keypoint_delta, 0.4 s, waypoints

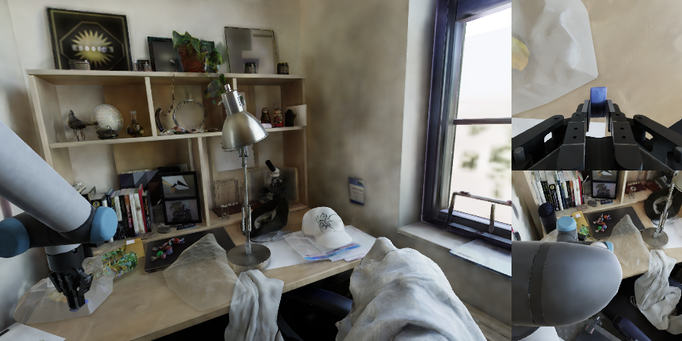R -519 447 601, 0 100 0, 96 0 -26, 19. Camera 518, -1 19 98, 100 6 0

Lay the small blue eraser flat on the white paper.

R442511475522501502477501495
